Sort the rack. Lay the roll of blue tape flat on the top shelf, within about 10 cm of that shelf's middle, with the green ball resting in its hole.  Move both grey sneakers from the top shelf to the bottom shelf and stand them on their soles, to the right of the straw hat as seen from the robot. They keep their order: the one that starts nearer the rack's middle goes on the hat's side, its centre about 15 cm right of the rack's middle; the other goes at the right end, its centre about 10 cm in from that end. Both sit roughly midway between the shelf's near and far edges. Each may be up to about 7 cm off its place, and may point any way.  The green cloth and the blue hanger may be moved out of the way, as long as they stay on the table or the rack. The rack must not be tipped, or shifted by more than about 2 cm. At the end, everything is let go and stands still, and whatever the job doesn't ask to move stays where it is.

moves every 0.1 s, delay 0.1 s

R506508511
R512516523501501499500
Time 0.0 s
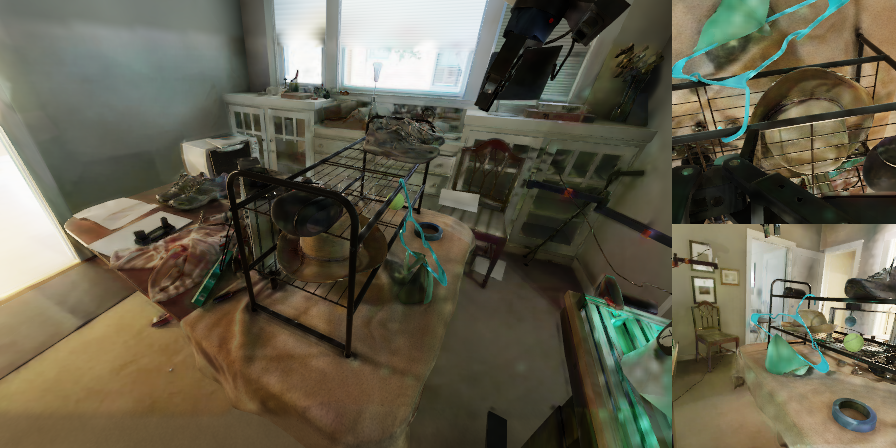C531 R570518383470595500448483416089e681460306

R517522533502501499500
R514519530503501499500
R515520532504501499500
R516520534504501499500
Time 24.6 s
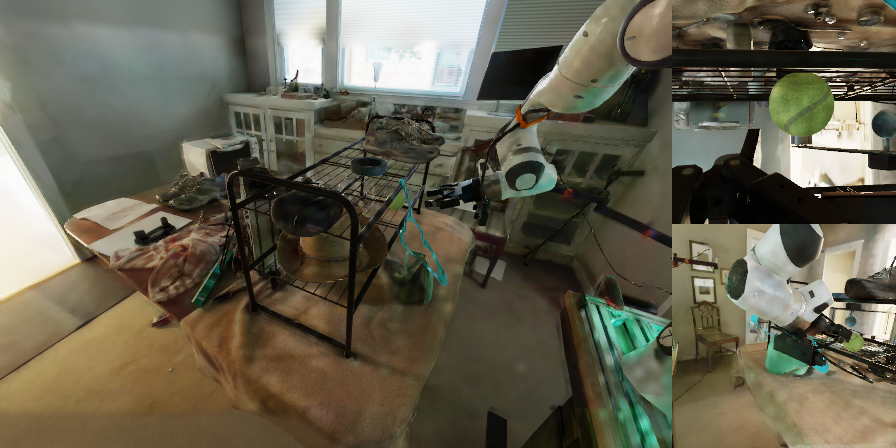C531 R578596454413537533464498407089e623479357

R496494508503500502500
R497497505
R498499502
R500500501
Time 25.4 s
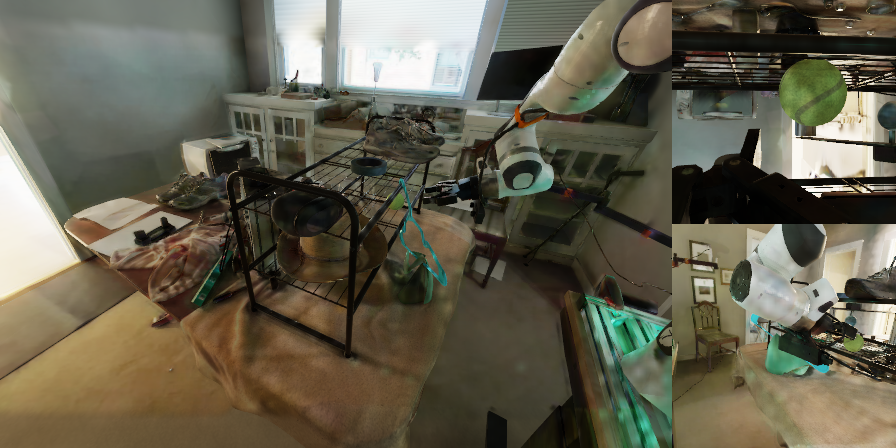C531 R577594456412535534464500407089e622480358

hold
hold
R487506504
R474512508
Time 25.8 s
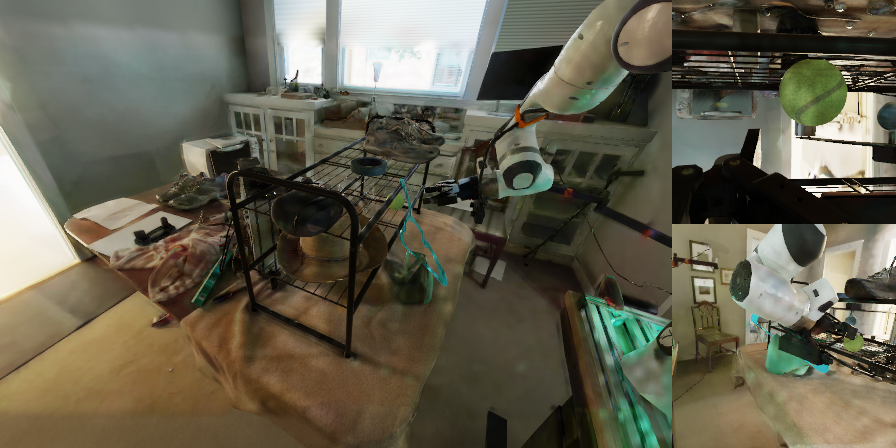C531 R577594457412534534464500407089e622480358

R470515509
R465520512
R465522514
R468521516
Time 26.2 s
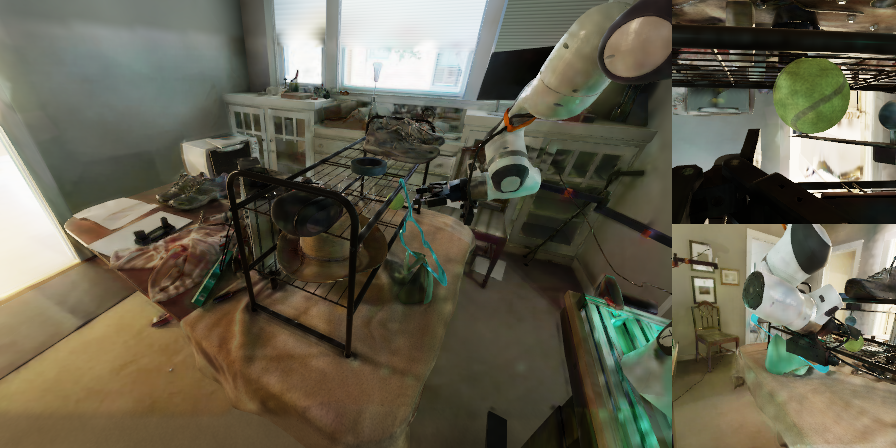C531 R567597459411532533465501406089e618484359

R478517514498501498500
R482514513497502498500
R484512512497502499500
R485510512497502499500
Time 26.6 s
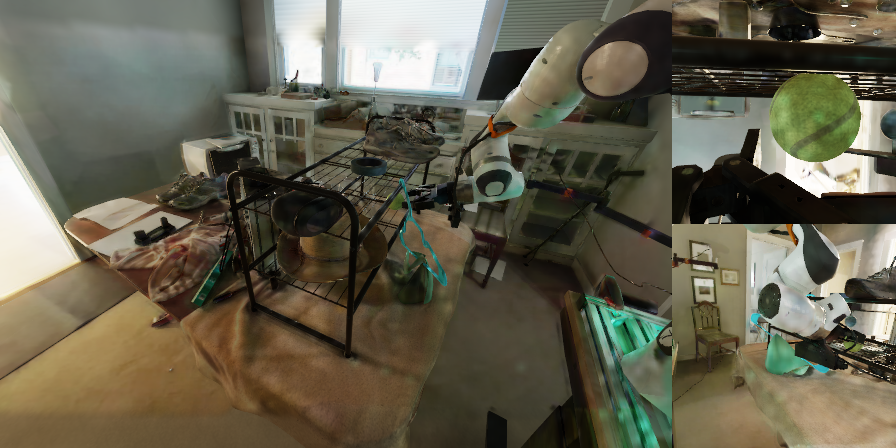C531 R561600461411532533466502406089e614489361

R486510510497502499500
R488510509497502498500
R489509509497502498500
R490508508497503498500
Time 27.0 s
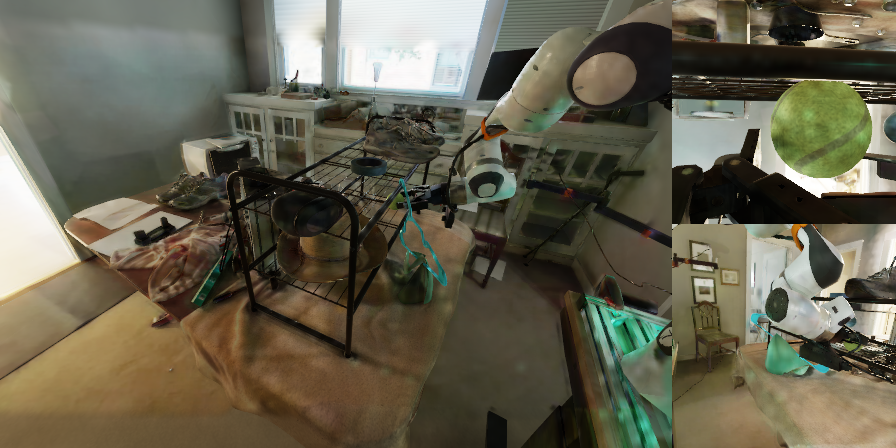C531 R557602463411533533466502406089e612492361

R490507508497503499500
R490508507497502499500
R493507506497502499500
R496506505497502499500
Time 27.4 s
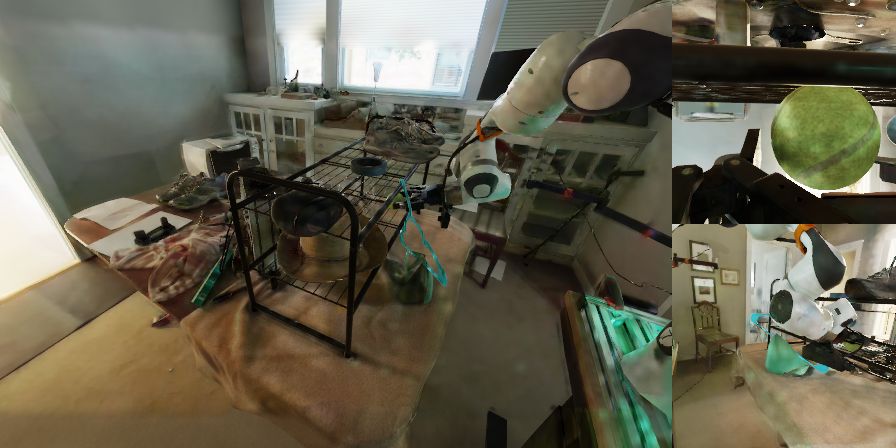C531 R554603464411532533466502406089e611493362

R498505505497503499500
R499504504497503499500
R499504504497502499500
R499504503497502498500
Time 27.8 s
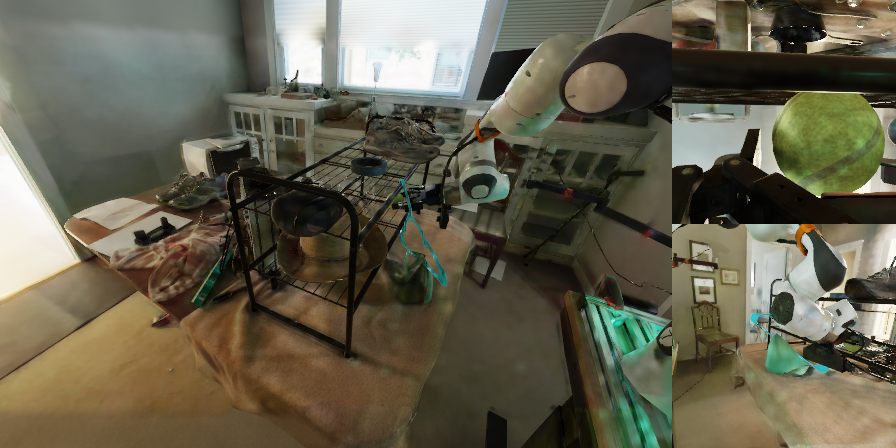C531 R554604464411533533465501406089e611494362

R499503503498502499500
R499502502
hold
hold
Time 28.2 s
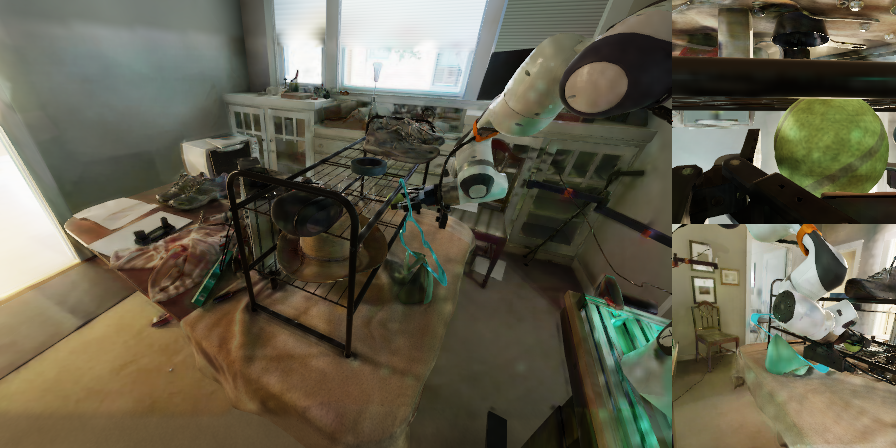C531 R553604465412534534464500407089e610494362

hold
hold
hold
hold
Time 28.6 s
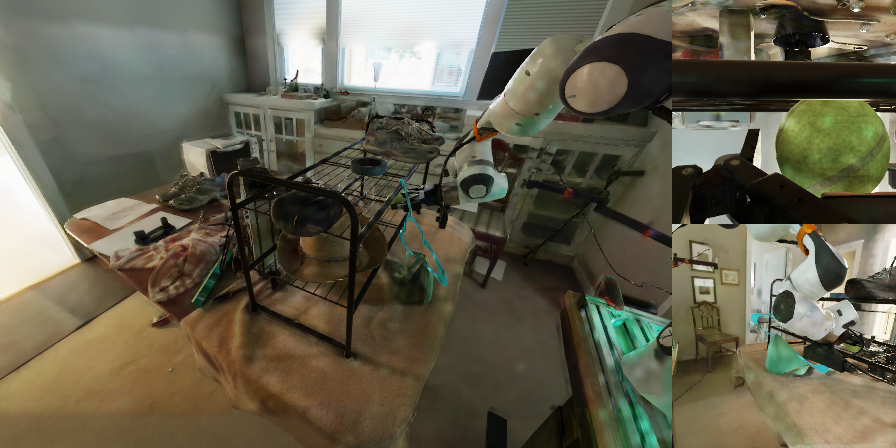C531 R554605465413534534464500407089e611494362

hold
hold
hold
R500499499500499500460
R500499499500500500460
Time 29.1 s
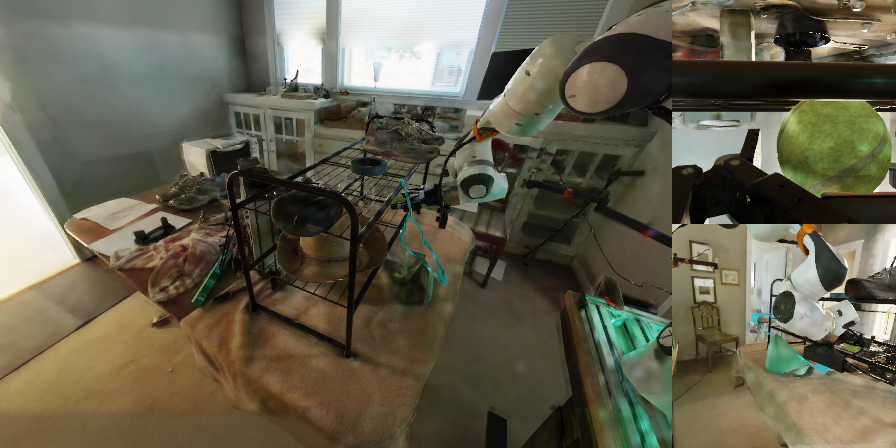C531 R554605465412534534463500407086e611494362

R500499499500500500460
R500499499500500500460
R500499499500500500460
R500500499500499500460
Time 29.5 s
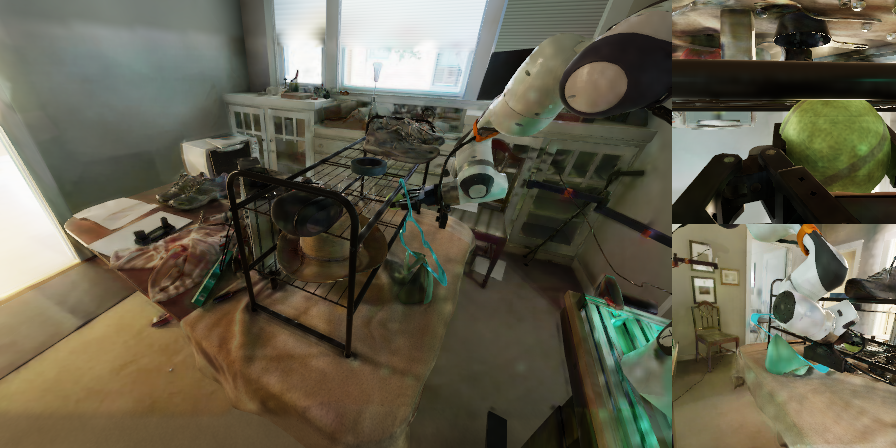C531 R554605465413534534463500407058e611494362

R500500499500499500460
R500500499500499500460
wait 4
R500489499
R500478499
R502468498
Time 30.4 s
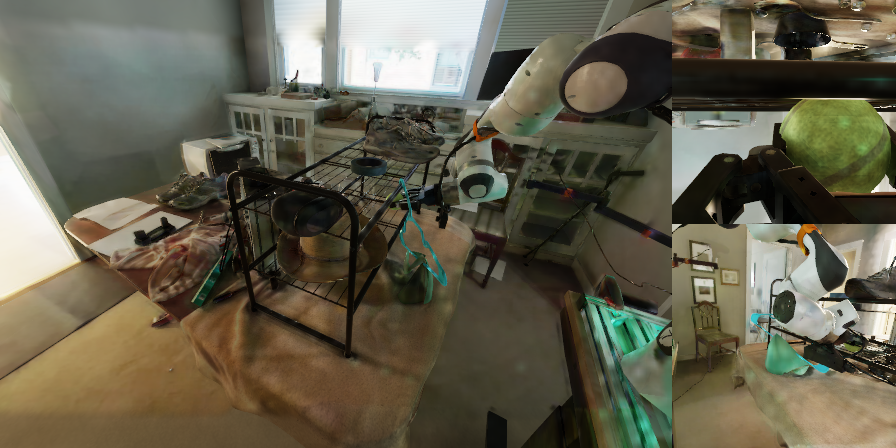C531 R554604465412534534464500407058e611493362

R505460497
R520464490
R533472482
R544480475
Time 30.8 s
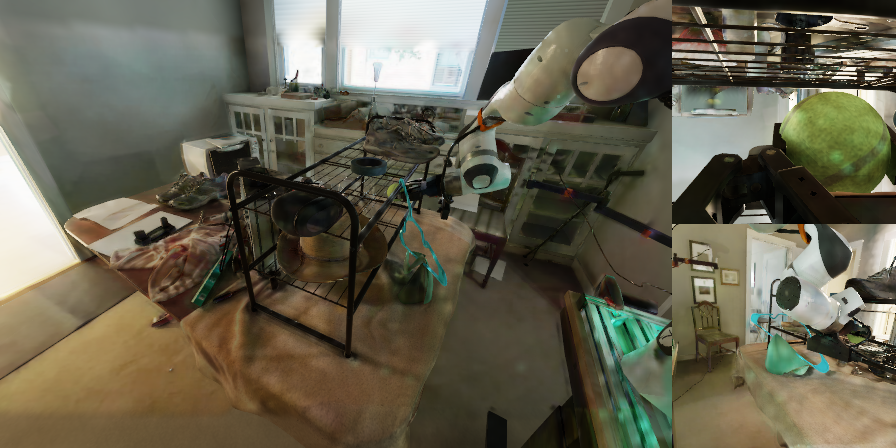C531 R556595466412534533465501406058e614489360

R536485476
R536484474
R537483472
R542482471
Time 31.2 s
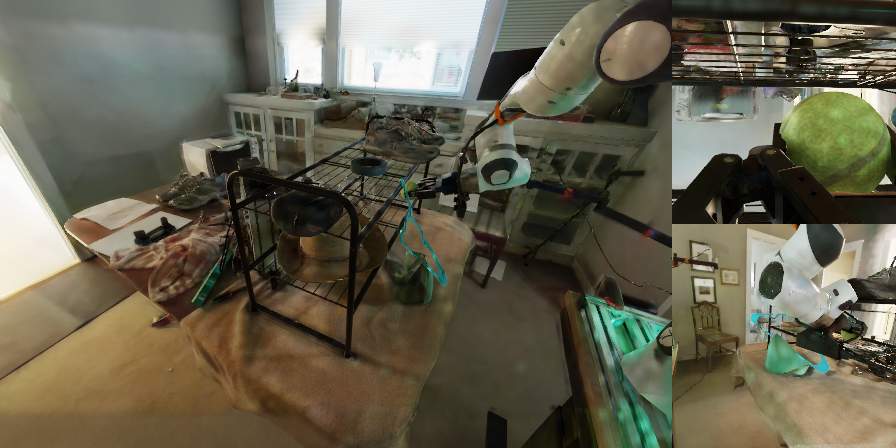C531 R566593463413536534464500407058e619483359

R535483475
R536481474
R538481473
R542481472
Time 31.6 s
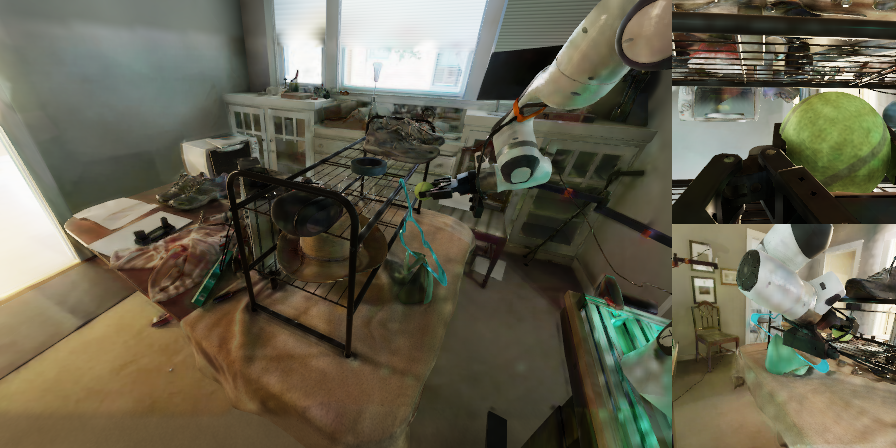C531 R577591459413536533464500407058e624479357

R534482476
R533477475501501502490
R533473472
R530472472500500501490
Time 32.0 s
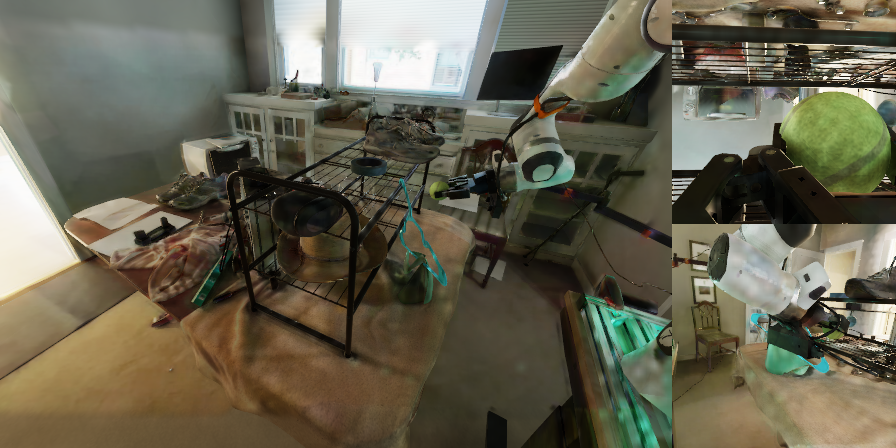C531 R588589454413537533464500407058e630474354

R523459469499501498490
R516449467498502495490
R501433463496504492490
R489422460494505491490
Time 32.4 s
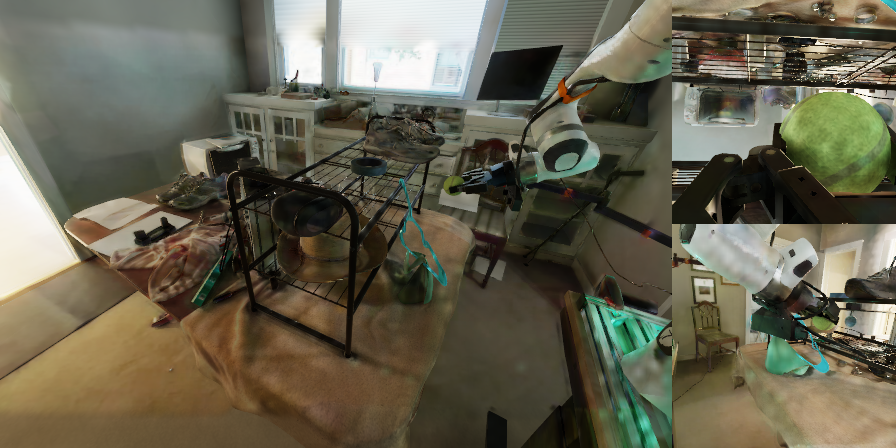C531 R596581449416543533464501407058e641466346

R487436465496504496490
R484437464496503497490
R485444464495503495490
R476449467494503493490
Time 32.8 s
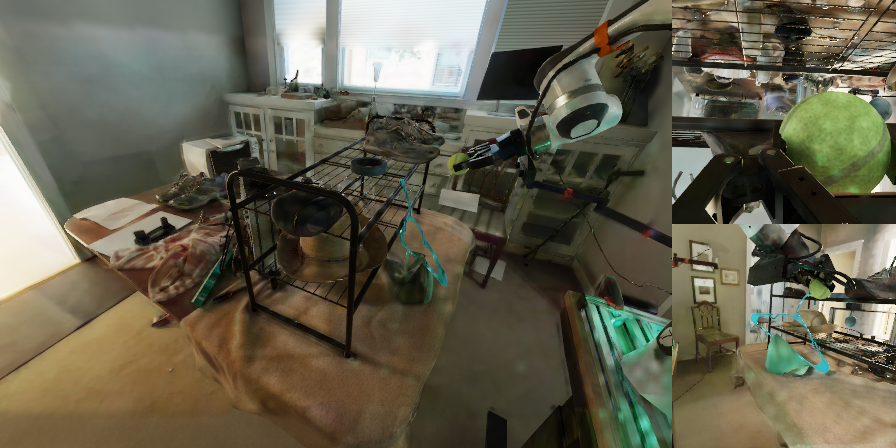C531 R592561443422552534461502408058e663459330

R466450472495504494490
R461463479495503495490
R461477486496503496490
R468490493496503497490
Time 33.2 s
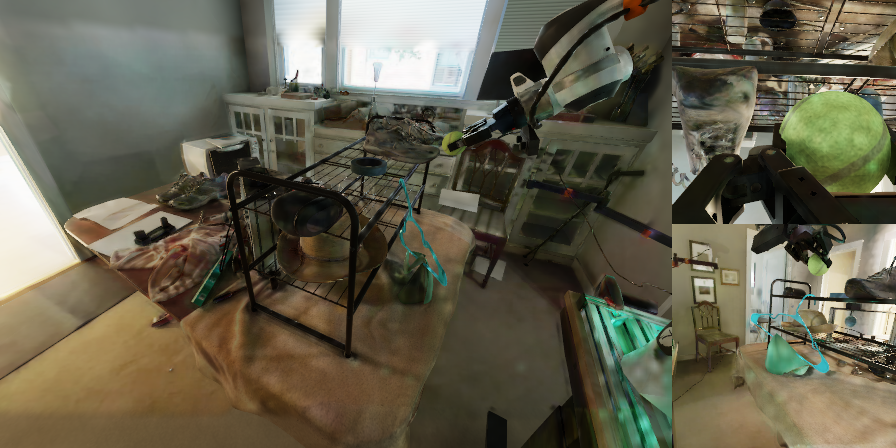C531 R579544436426559533460501408058e671458322

R466497501497503498490
R463502507497503498490
R456505511498503498490
R464507510498503498490
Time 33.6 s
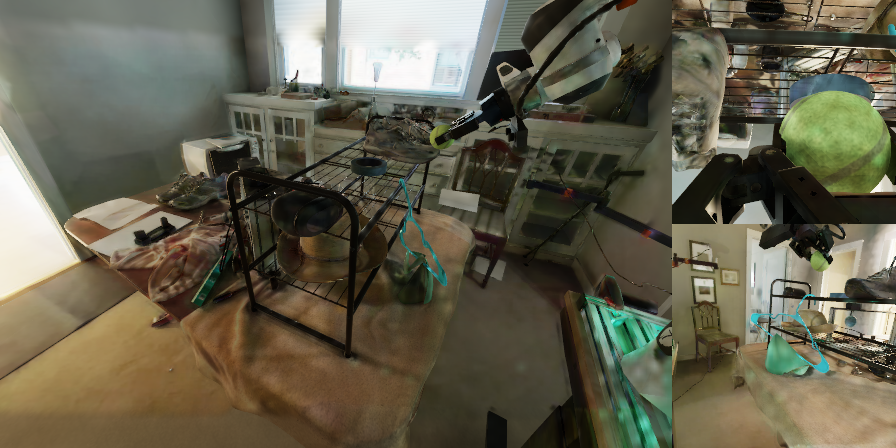C531 R570542435427560533460500408058e668458322

R461508511498503498490
R458507512498503499490
R453505513499503500490
R461505512499503500490
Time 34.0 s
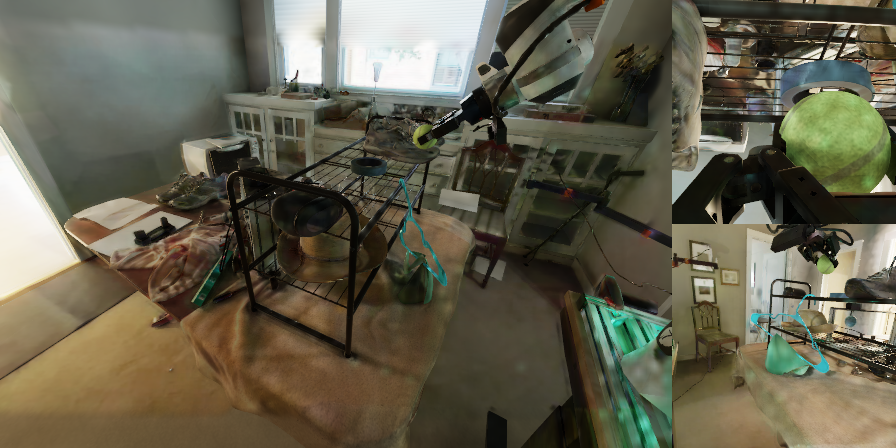C531 R559542437428561532460500408058e659458326

R459506512499504500490
R457506513499504500490
R452505513499504500490
R460505511499503500490
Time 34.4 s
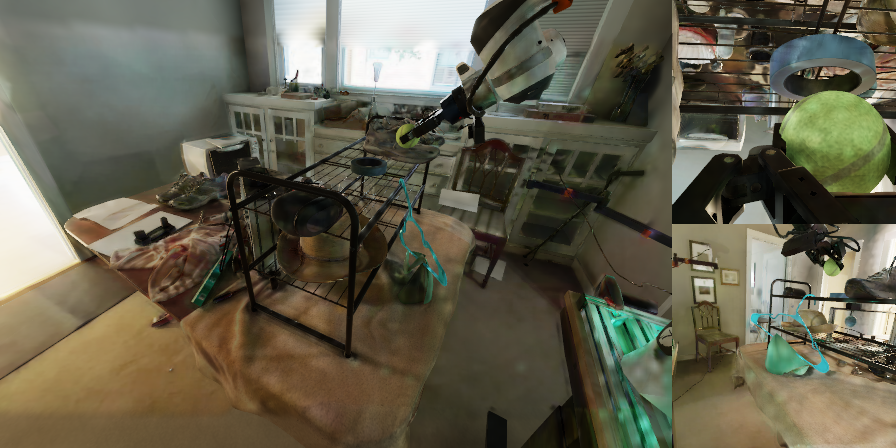C531 R548542439428561532460500408058e650459330

R459510512499503500490
R459513513499503500490
R458515514499504500490
R466521513499503500490
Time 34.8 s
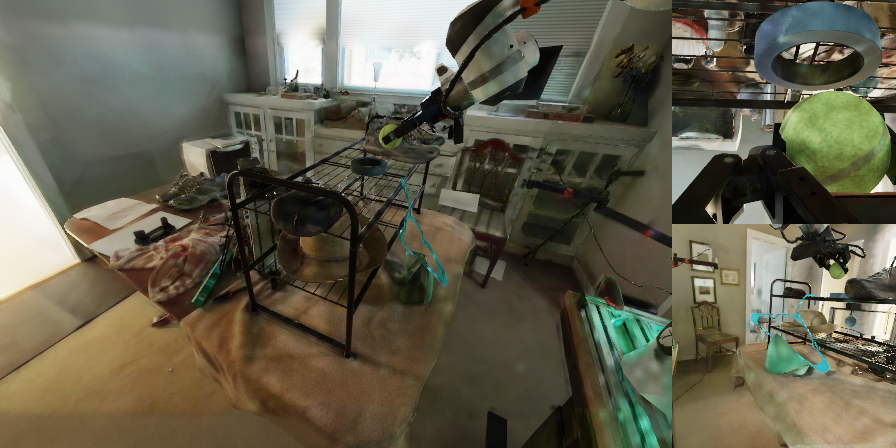C531 R536544441428562532460500408058e640461333

R475525511500503500490
R483526510500503500490
R489522509
R491517507
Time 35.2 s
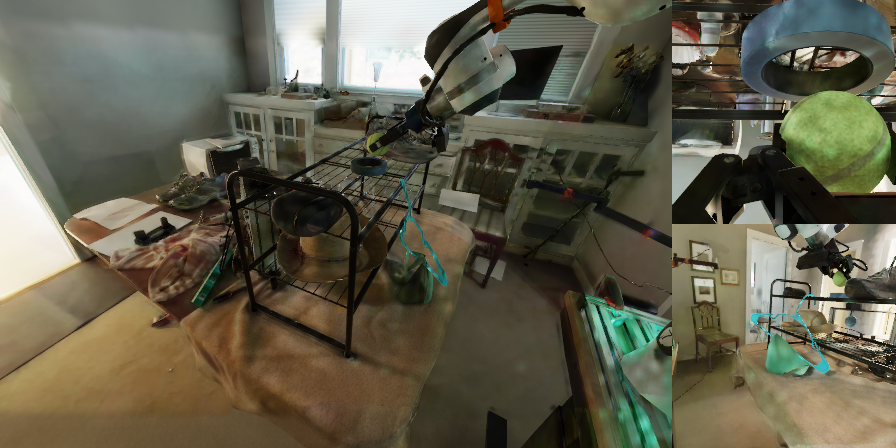C531 R530550443429562532459499409058e632465335

R493513506
R494511505
R494510505
R495511505
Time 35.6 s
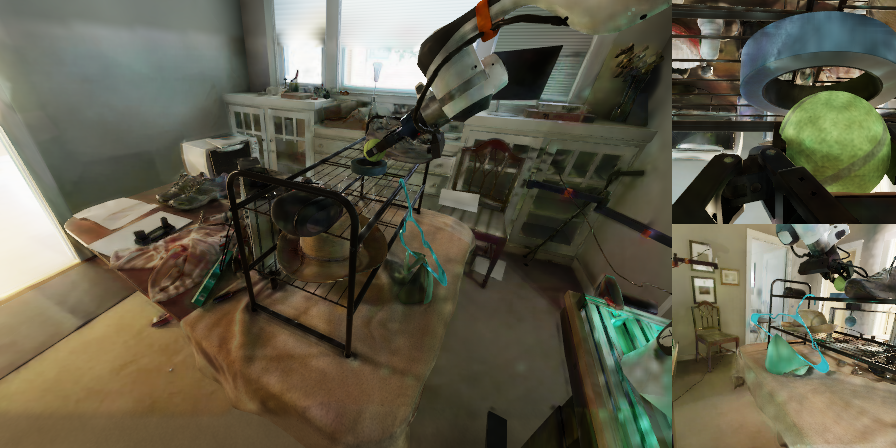C531 R528554444429563532458499409058e628466337

R495511504
R496509504
R497506504
R497503503
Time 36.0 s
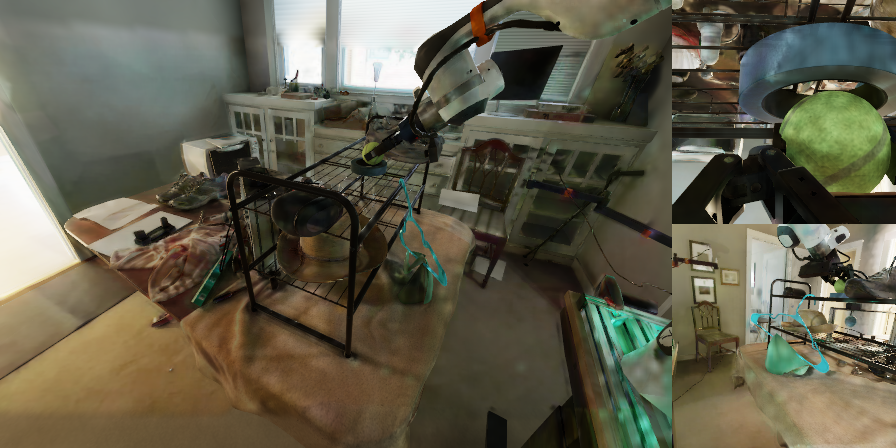C531 R527557444429563532458500409058e627467337

R497502503
R498502502
R499502502
R500502502
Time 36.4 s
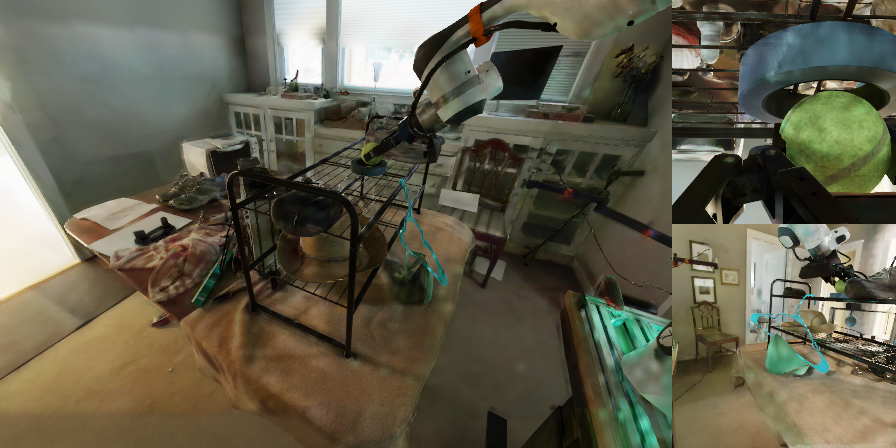C531 R527557444429562533458499409058e626468338

hold
hold
hold
hold
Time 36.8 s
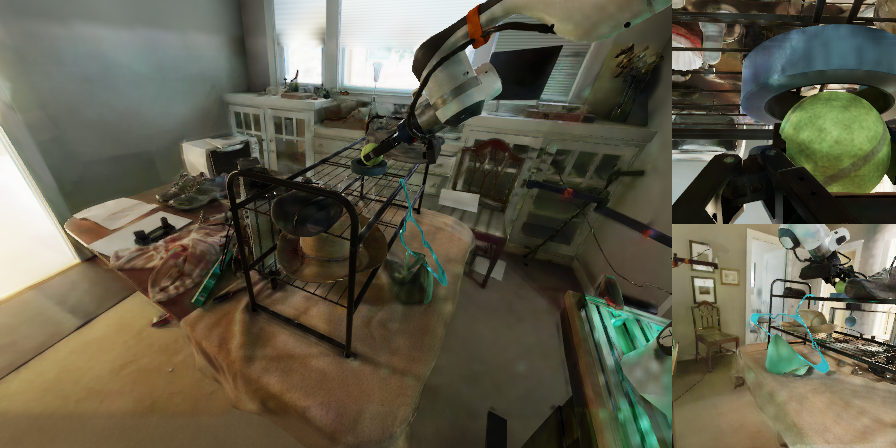C531 R527558445429562533458500409058e626468338

hold
R500500499500500500531
R500500499500500500531
R500500499500500500531
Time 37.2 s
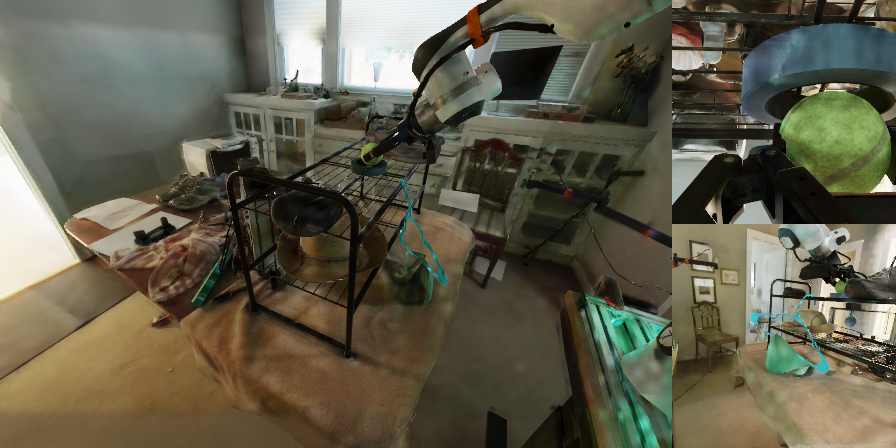C531 R527557445429562533457500410062e626468338

R500500499500500500523
R500500499500500500513
hold
hold
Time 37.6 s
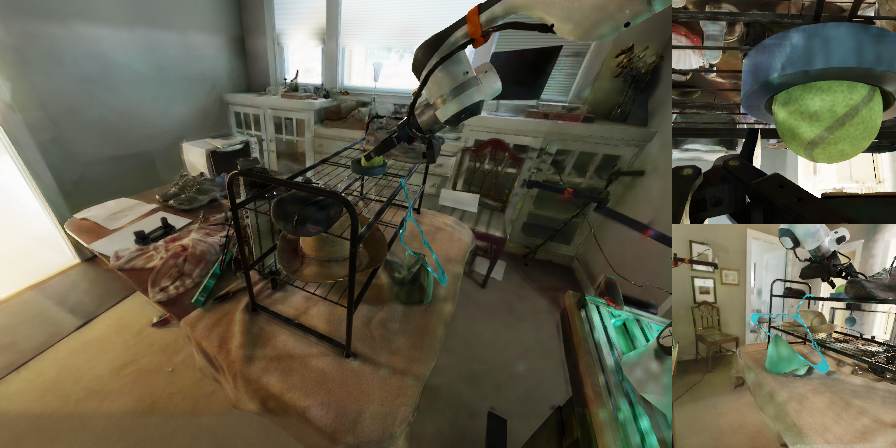C531 R526557445429562534457500410089e626468338

hold
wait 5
R511481495
R521462490
R535450488
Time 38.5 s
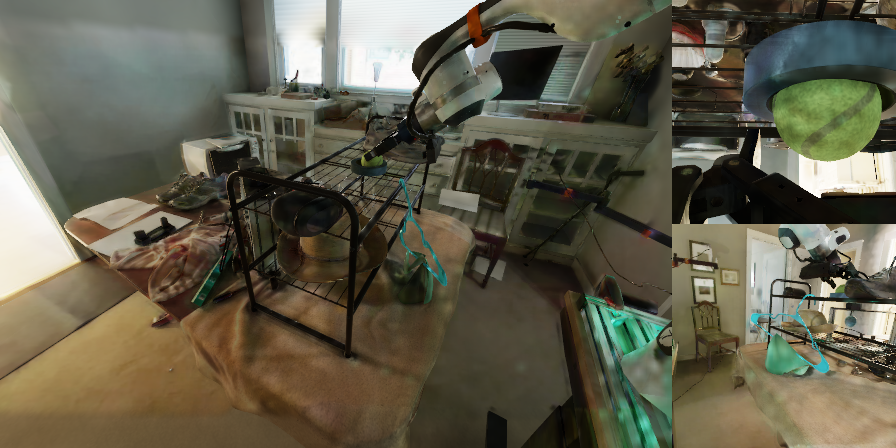C531 R527555446430562535457502410089e628467337

R546446486
R553459489497499501500
R555474492496499501500
R552488494495499501500
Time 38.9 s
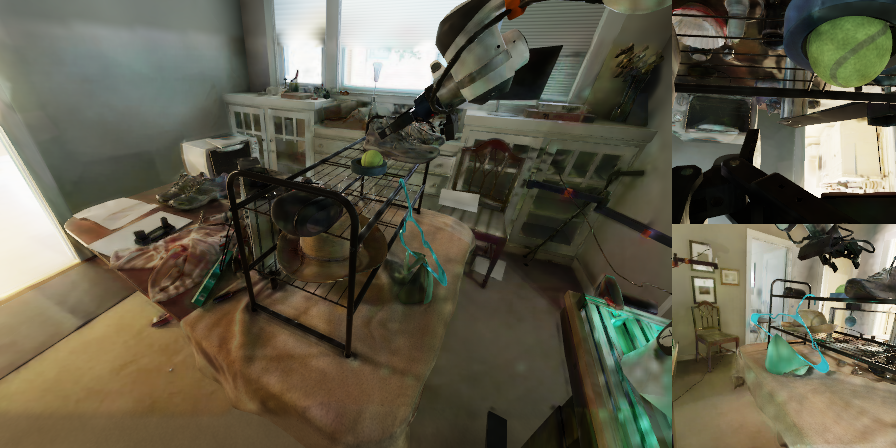C531 R538540448430560537456504410089e638462334

R550495497495498500500
R549498500495498500500
R548497502495497500500
R548496502495497500500
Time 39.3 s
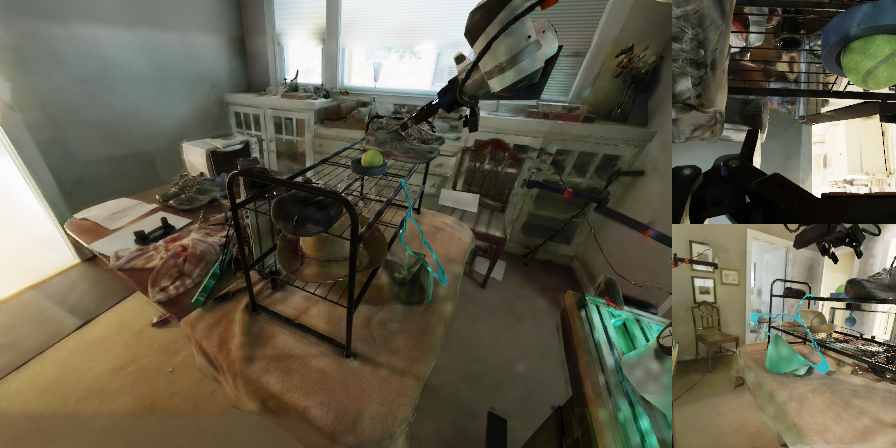C531 R554537452430561538455503411089e648460332

R548495503496497500500
R548495502496497500500
R547495502496497500500
R547496502496497500500
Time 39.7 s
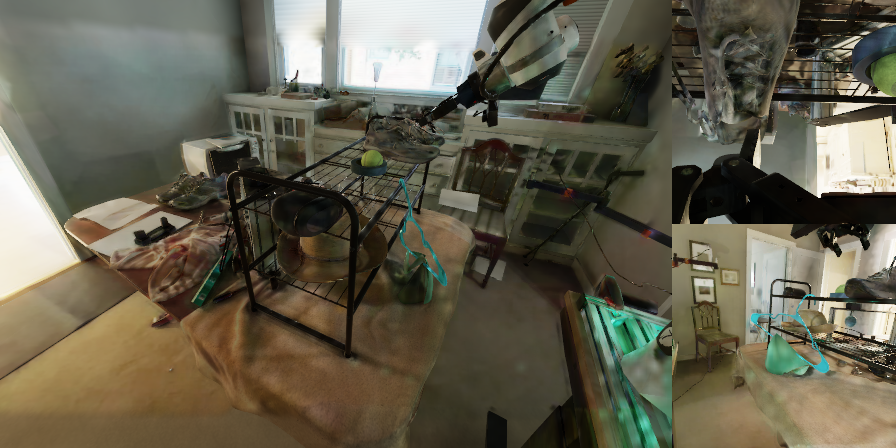C531 R566534457430561537455503411089e653459331

R544496501497497500500
R533499497497496500500
R528500495497496500500
R523501495497496500500
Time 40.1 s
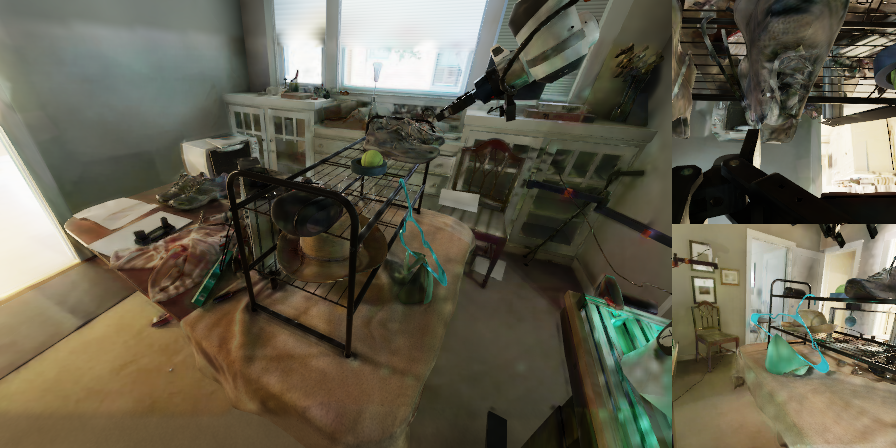C531 R578532461430561537454502411089e657459331

R522501495497496500500
R520501495497497500500
R518500495497497500500
R515500494497497499500
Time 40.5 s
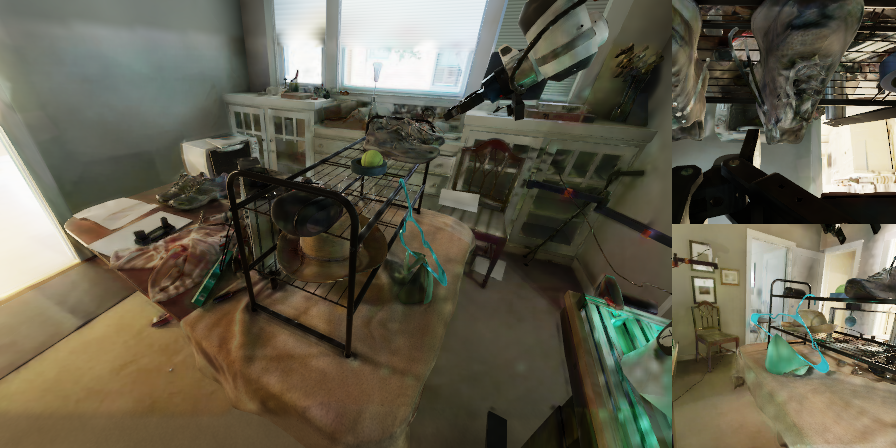C531 R584531462430561537454502411089e659459330

R513500494498496499500
R512500494498496500500
R512500495497497500500
R512500496497497500500
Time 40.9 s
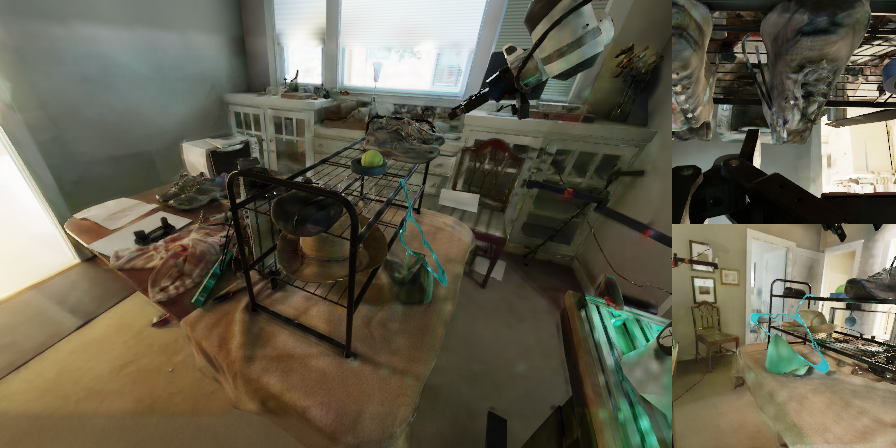C531 R587531463430561537455502411089e660459330

R509499495497497500500
R506500494498497499500
R504500493498497499500
R503501493498497499500
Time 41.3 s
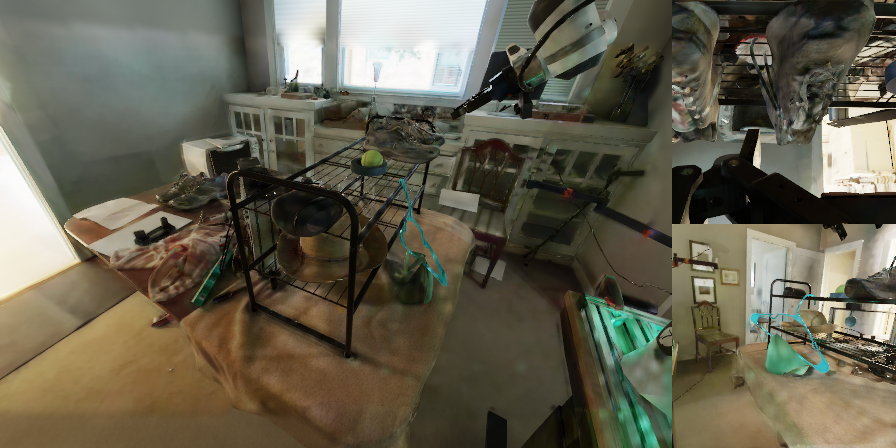C531 R589531464430561537455502411089e660459330

R503501493497497500500
R503501493497497500500
R503500494498498500500
R502499496
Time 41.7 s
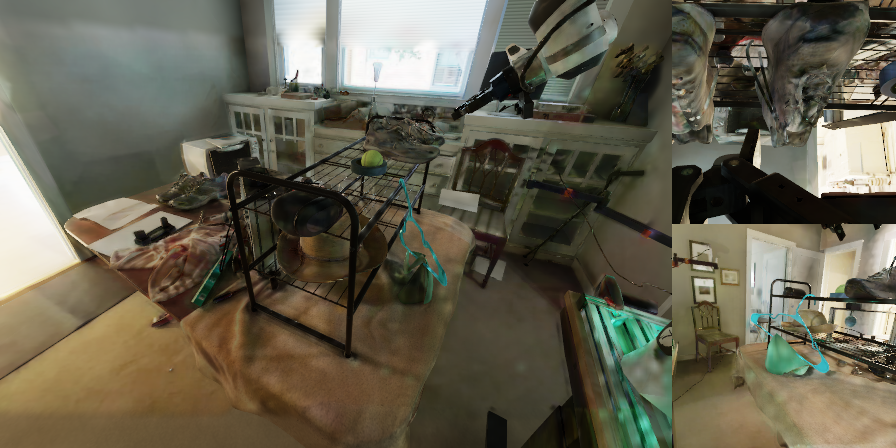C531 R589531463429561535457501410089e661459330

R501499497
R500501498
R500502499
R500502499
